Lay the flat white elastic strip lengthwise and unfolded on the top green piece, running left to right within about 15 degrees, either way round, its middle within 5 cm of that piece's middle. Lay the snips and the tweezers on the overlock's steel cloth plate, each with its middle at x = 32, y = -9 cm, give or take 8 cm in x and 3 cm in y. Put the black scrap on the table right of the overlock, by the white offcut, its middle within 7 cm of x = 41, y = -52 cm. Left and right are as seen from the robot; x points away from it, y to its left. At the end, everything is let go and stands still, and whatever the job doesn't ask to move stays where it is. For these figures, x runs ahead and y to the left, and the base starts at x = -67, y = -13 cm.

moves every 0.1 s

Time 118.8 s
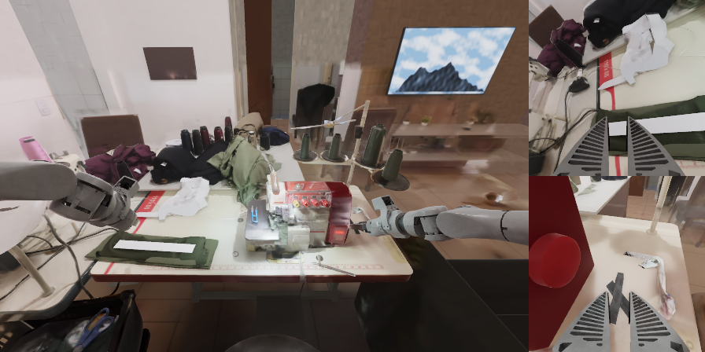C530 R592662418480570569596501528033e622559284 L383627389469574560590543494030e382509278 E500530

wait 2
R503491492500498500500
R505482485500497500500
R513471474500491500500
R519465466500485500500
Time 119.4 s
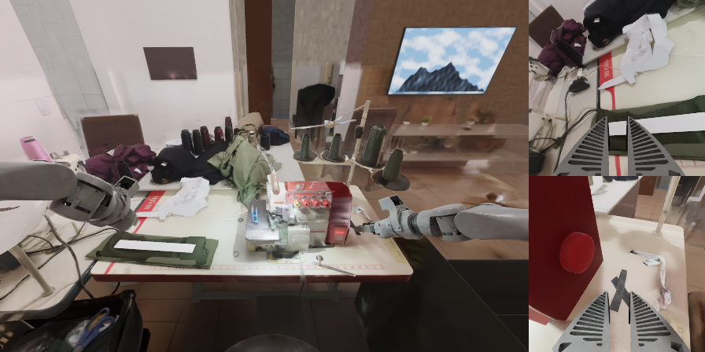C530 R594656409472571565592501538034e626554278 L383627389469574560590543494030e382509278 E500530

R526464463501485500500
R525463464501485500500
R520469472501488500500
R517474481502491500500
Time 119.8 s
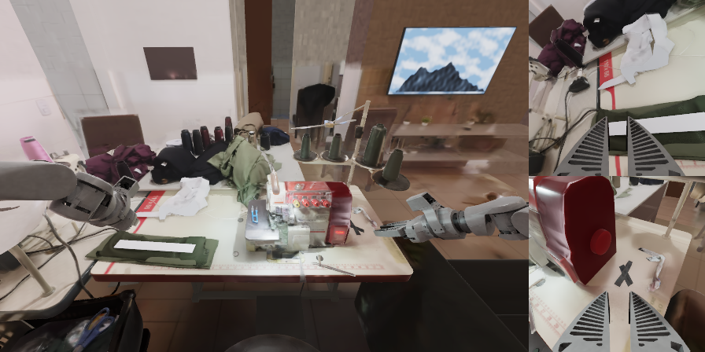C530 R601645393460571557582501556034e631548267 L383627389469574560590543494030e382509278 E500530

R508483492502495500500
R505490502
R501493505
R500493505
R500493505
